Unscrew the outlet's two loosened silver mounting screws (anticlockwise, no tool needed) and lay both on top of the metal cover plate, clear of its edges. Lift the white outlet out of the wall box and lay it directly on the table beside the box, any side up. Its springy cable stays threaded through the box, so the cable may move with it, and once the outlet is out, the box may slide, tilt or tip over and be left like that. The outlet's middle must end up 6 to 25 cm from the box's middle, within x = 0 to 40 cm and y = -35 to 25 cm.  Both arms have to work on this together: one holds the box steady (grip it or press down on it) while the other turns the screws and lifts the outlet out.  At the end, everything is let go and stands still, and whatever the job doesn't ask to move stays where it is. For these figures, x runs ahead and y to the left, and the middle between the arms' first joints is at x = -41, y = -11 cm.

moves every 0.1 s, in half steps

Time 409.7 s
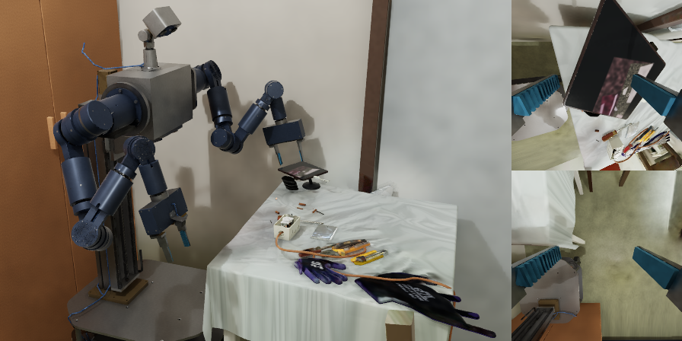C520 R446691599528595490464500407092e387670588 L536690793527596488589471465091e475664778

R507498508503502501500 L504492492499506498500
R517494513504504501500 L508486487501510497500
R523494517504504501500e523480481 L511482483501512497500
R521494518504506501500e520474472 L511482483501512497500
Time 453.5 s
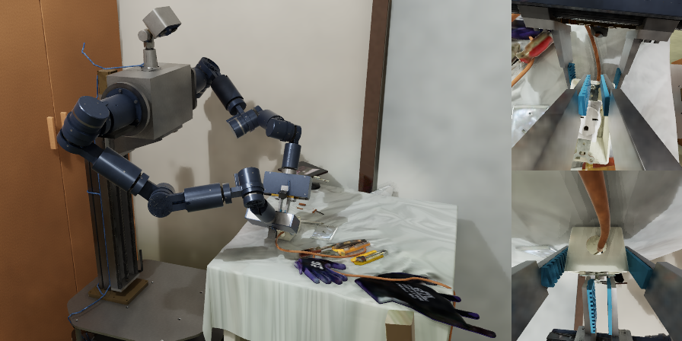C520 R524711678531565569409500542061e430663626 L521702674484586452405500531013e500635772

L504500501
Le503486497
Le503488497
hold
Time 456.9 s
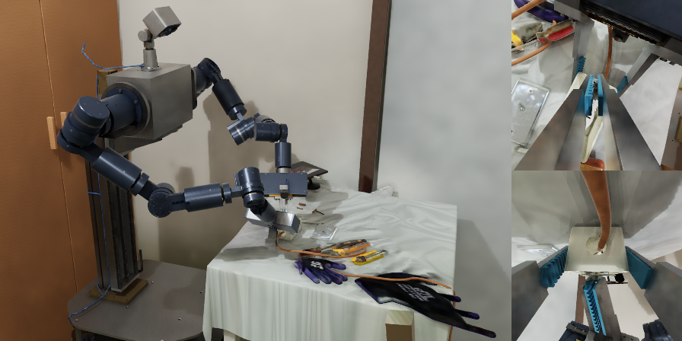C520 R524711678532565569409500542061e430663626 L523702674502586450400499496005e499644777

L503502501502464499496
L503502501502464499496
L501502502499466498496
L501500502499466498496e463526486
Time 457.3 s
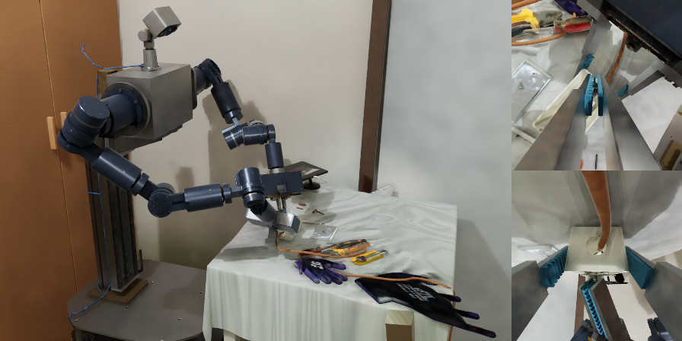C520 R524711678532565569409500542061e430663626 L523702674515586452405499468005e494650776

L503500501502466499496e460522476
L503500501502464499496
L500500500500464500496
L500500500499466498496
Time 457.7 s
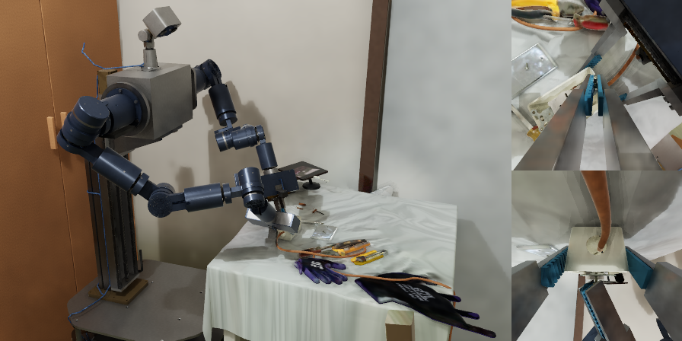C520 R524711678532565569409500542061e430663626 L523701674527586457417498444005e486653771

L502498499499466498496
L502498499502464499496
L500494500502480499496
L500488500
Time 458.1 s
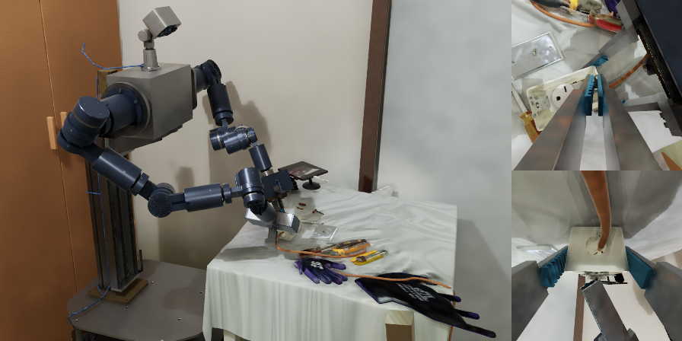C520 R524711678532565569409500542061e430663626 L523701674535587464430499429005e482652767

L500486500
L500484500
L500482500
L500482500
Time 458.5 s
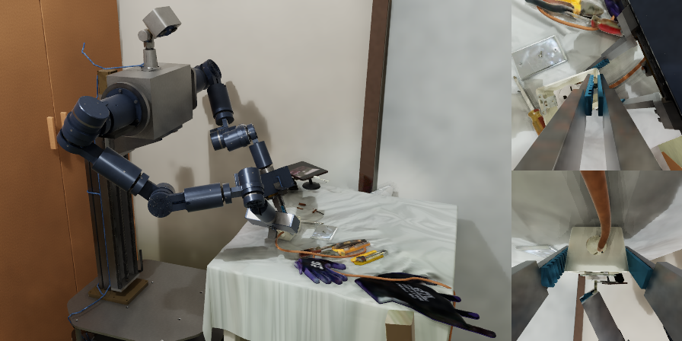C520 R524711678532565569409500542061e430663626 L524699675535587465430500429005e483651767

L500490500
hold
hold
hold
L509494507501506497496
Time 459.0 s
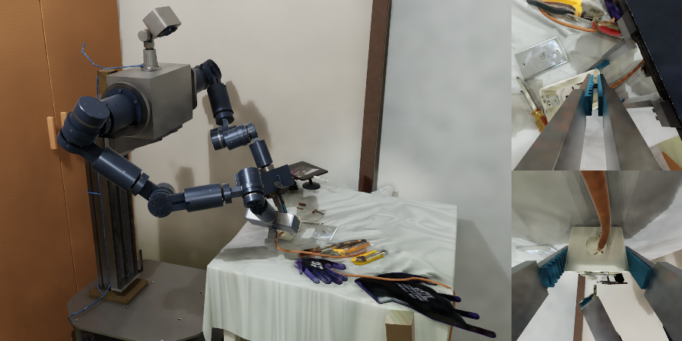C520 R524711678532565569409500542061e430663626 L524698675535587465430500429005e483651767

L520490514504512492496
L522490515504514492496
L517494513502510495496
L517496513502510493496
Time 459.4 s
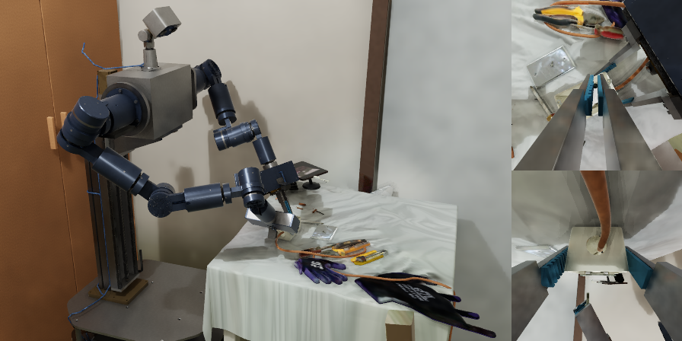C520 R524711678532565569409500542061e430663626 L527696677536586463424504435005e486651770

L522496515506514492496
L525496517506516492496
L519496510502510493496
L519500510502510493496e501510510
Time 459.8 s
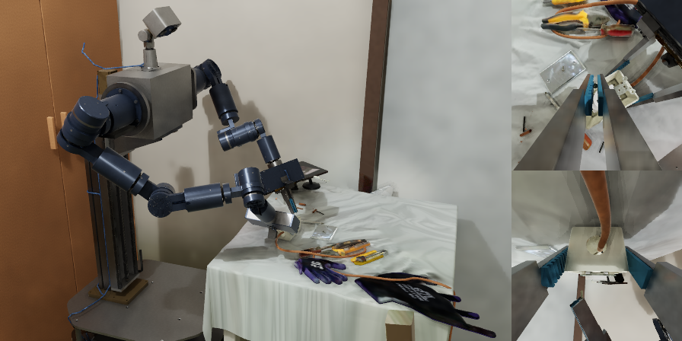C520 R524711678532565569409500542061e430663626 L532695681538585462418512445005e490652774

L523502511504516492496e502510512
L524502513506516492496
L516502509504508494496
L516504509502510493496
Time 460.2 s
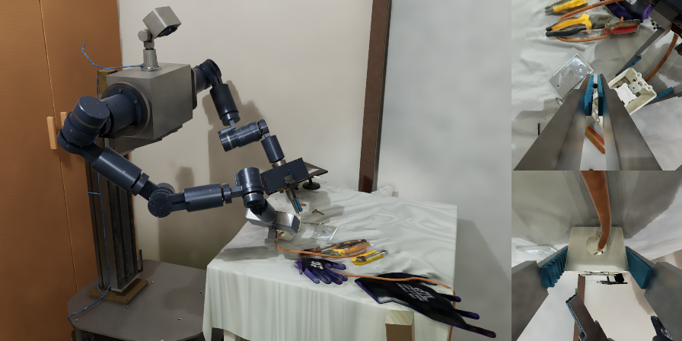C520 R524711678532565569409500542061e430663626 L536695683539584461413518453005e491653776

L521504512503516490496
L526506514505518490496
L525504510507520489496e500510513
L525506510506520487496e496514512
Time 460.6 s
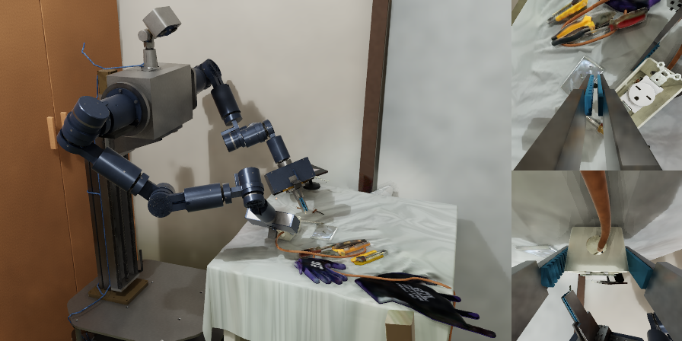C520 R524711678532565569409500542061e430663626 L542696686540582459410528467005e494654781

L521510512505516490496
L520508510505518490496
L525510510506522487496
L520508510505518490496e498512511
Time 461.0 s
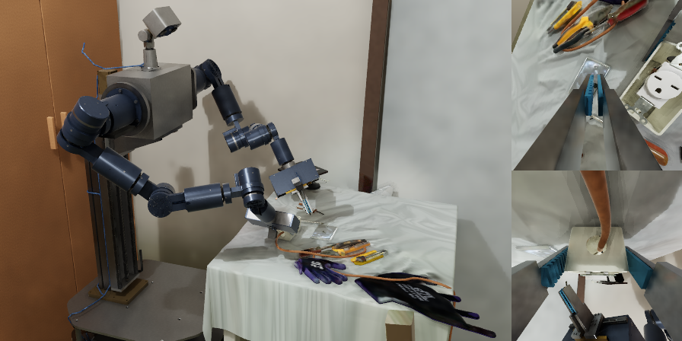C520 R524711678532565569409500542061e430663626 L547698688540580456409536482005e495656785

L520508508507520489496e493514509
L520514508508524487496
L515510505505518490496
L517510507504520488496
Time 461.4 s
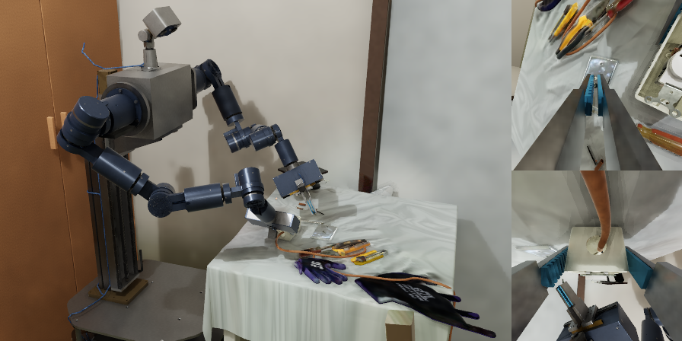C520 R524711678532565569409500542061e430663626 L550700688540578453411545498005e496657787

L519514506507526485496e502510518
L515510505505516490496e492512507
L512510504503516490496
L514514504506524487496
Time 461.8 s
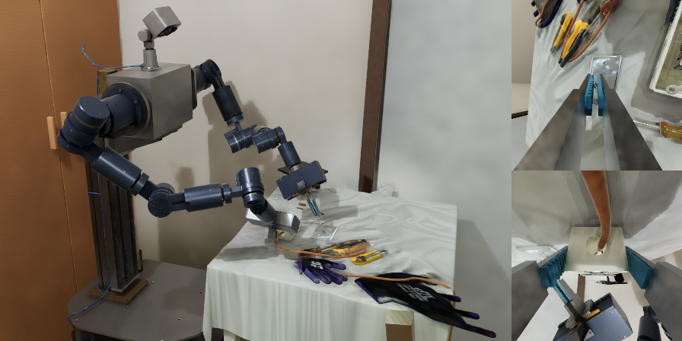C520 R524711678532565569409500542061e430663626 L553702689540577449416553514005e496658790

L512508504505516490496
L510508503505518490496
L510512503506522487496e496506508
L510510503505516490496e492510503
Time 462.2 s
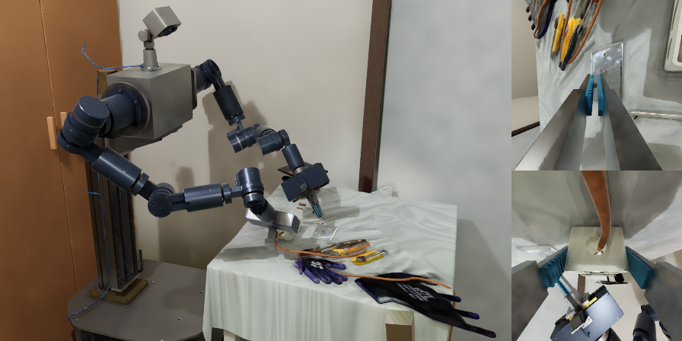C520 R524711678532565569409500542061e430663626 L556704691539575447424559528005e498658794

L507512502506516492496
L507512502505520490496
L506508498505518490496
L507510502505516490496e497504503
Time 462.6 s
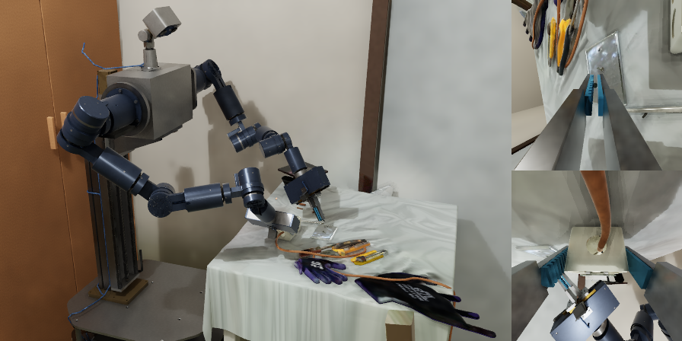C520 R524711678532565569409500542061e430663626 L557706690538575445434563541005e499658795

L506508500505518490496e494506502
L504510501504516492496
L502506499502510495496
L503504501502510495496
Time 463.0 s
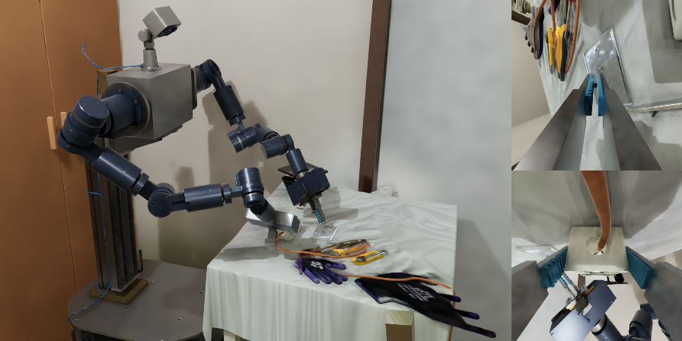C520 R524711678532565569409500542061e430663626 L557708690536574443441565548005e499659796

L504506501504512492496
L504506501504512492496e496504499
L502506499504512492496e493506498
L500504500501506497496
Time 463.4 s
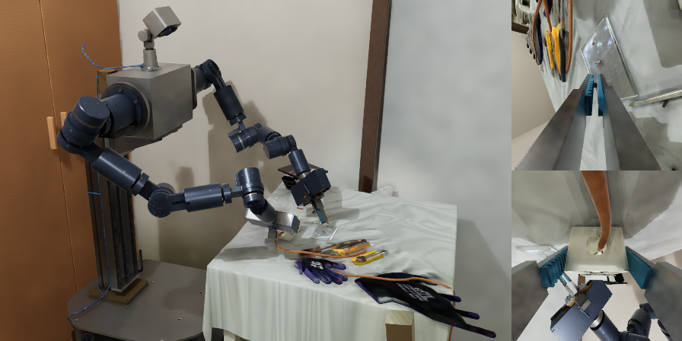C520 R524711678532565569409500542061e430663626 L559709691536574443450567555005e499659797

L500502500501508497496
L502504499502510495496
L502506499504510492496
L502504499504510492496
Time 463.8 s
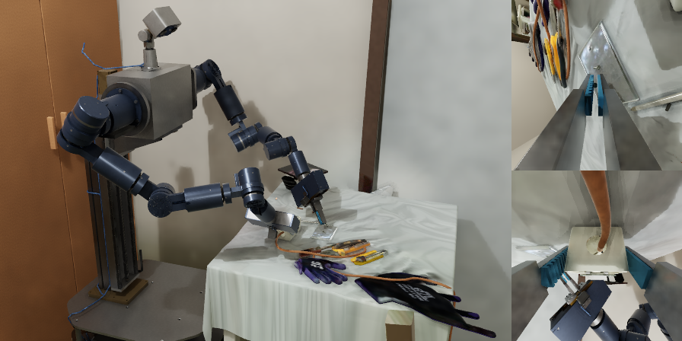C520 R524711678532565569409500542061e430663626 L558710690534573441457568560005e500658797

L500504500502510495496e495504498
L502504499502512495496e495504498
L500504500504512492496
L500504500504514492496
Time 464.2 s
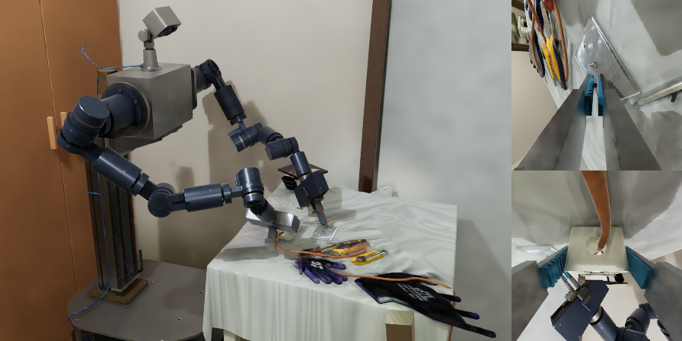C520 R524711678532565569409500542061e430663626 L559711690532573440467568566005e500658798

L502504499502510495496
L502502499501506497496
L500504500502506495496
Le492506494
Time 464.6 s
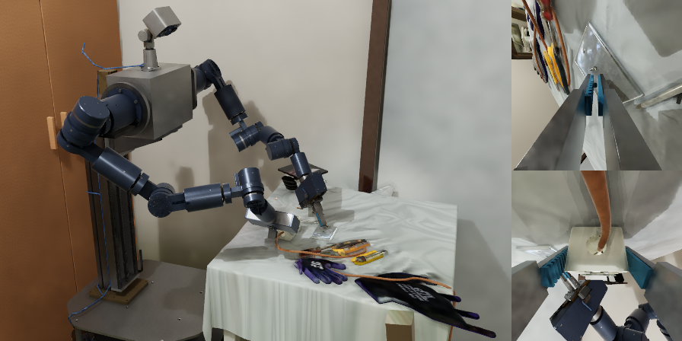C520 R524711678532565569409500542061e430663626 L559711690531573439473568568005e501658798

L502502499
hold
hold
hold
hold
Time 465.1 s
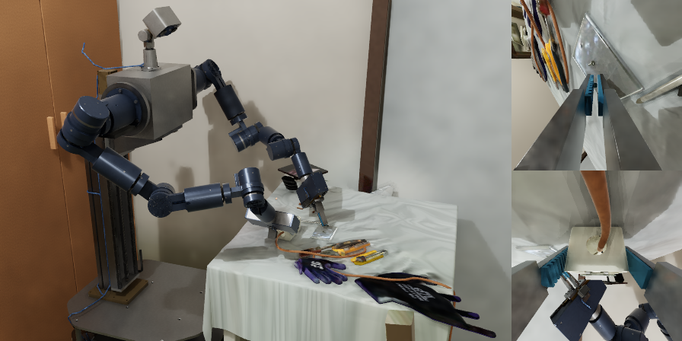C520 R524711678532565569409500542061e430663626 L560712691532573440473568568005e500658798

L500500500500500500514
L500500500500500500508
hold
hold
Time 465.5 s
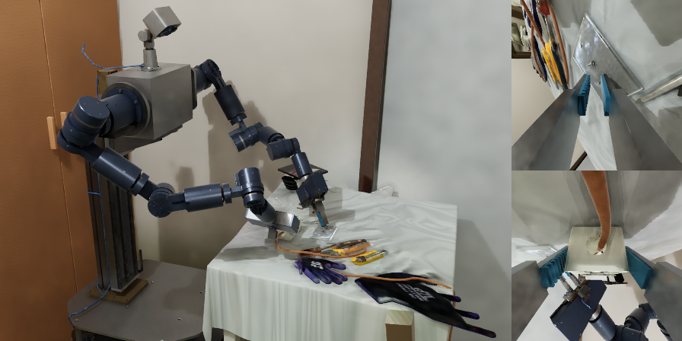C520 R524711678532565569409500542061e430663626 L560712691532573440473568568014e500658798

hold
hold
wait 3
L485466499499500504500
L471434497500498506500
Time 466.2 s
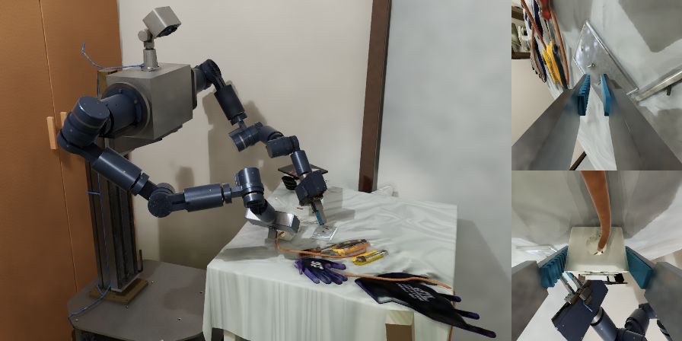C520 R524711678532565569409500542061e430663626 L558708691531574440471567568014e500658798

L462432494503492514500
L453444493504488522500
L447450487505486526500
L444460486506484528500
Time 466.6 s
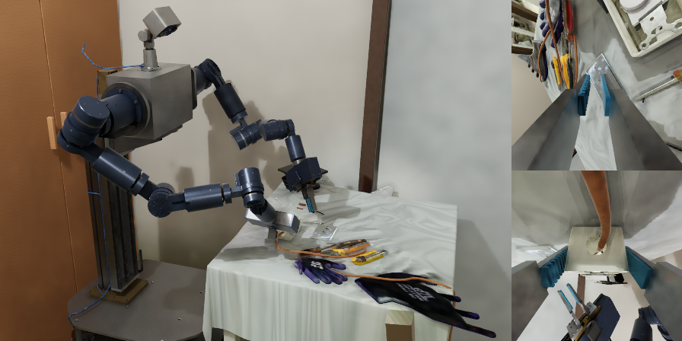C520 R524711678532565569409500542061e430663626 L548697689523581446454559567014e501654793

L457474486504488522509
L469486490502492516509
L474488492501492515500
L475490494503492514500
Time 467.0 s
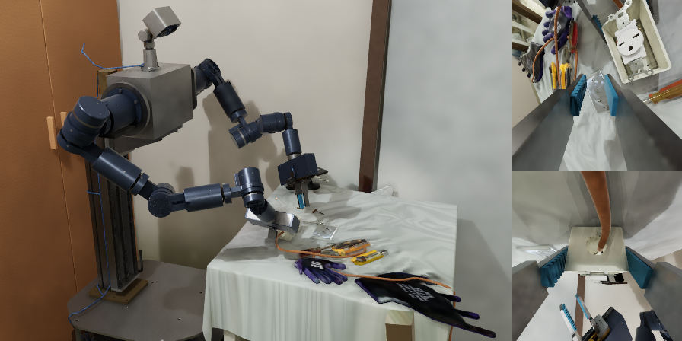C520 R524711678532565569409500542061e430663626 L541693687517584448442551564023e501651787

L483494495501496510500
L481496494502494512511
L475498494503490516511e489492476
L472496493502490518500
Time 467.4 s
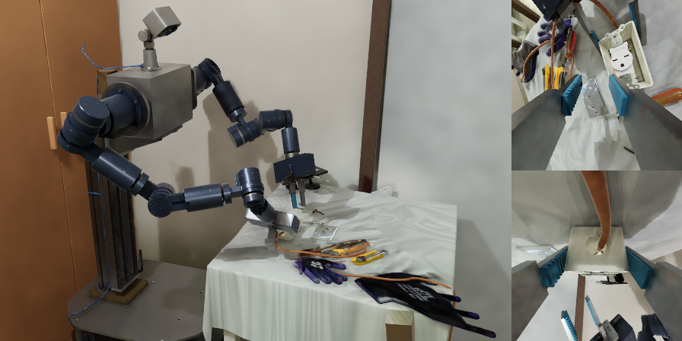C520 R524711678532565569409500542061e430663626 L536692686511586450434544561034e500649783

L479498495503492514500
L481500494503492514510
L481504494502492516510
L481504494502492516500
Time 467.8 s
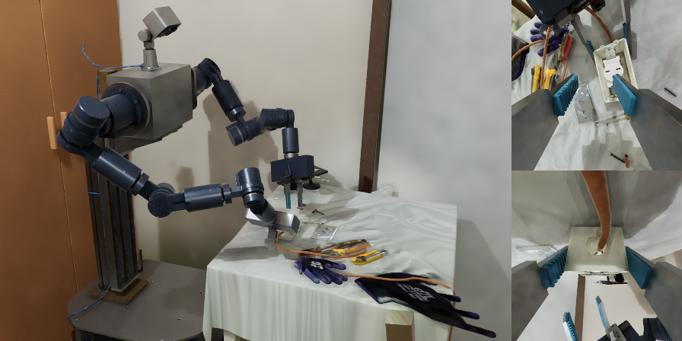C520 R524711678532565569409500542061e430663626 L532692685505588452427536558044e499647780

L482504496503492514500
L488502496501494508500
L490504497501494510500e511486502
L491508499502494512500e515482501
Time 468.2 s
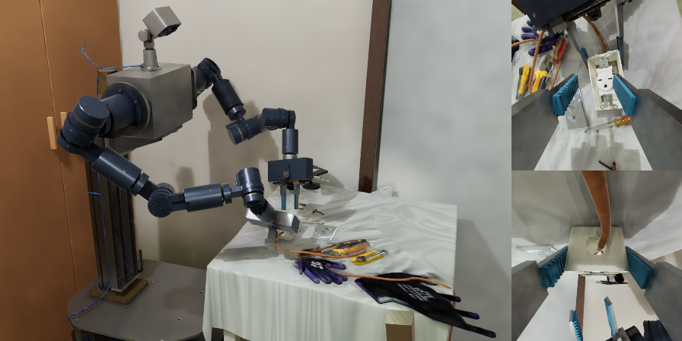C520 R524711678532565569409500542061e430663626 L528693684498588453420527554044e499645778

L493508498502494512500
L493508498502494512500
L493506498501494510500
L493502498500496506500
